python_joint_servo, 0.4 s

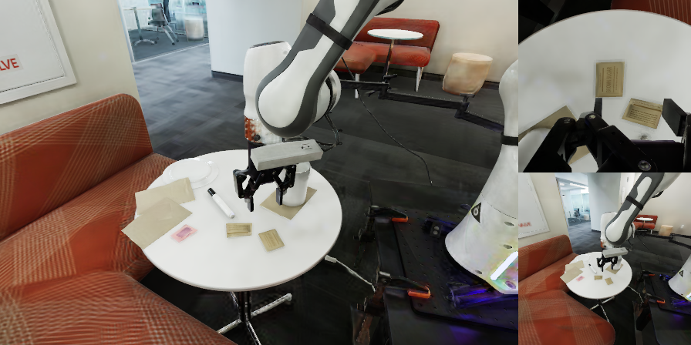R joints 11 14 -14 -141 19 152 36, 466 -12 121, -4 11 -99, 83 55 3, 65. Camera 375 496 566, 17 -81 -57, -98 -21 1
arm.servo_j([0.199, 0.236, -0.236, -2.465, 0.338, 2.646, 0.627])
arm.gripper.move(0.065)

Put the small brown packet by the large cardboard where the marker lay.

arm.servo_j([0.221, 0.172, -0.263, -2.510, 0.279, 2.602, 0.690])
arm.gripper.move(0.064)
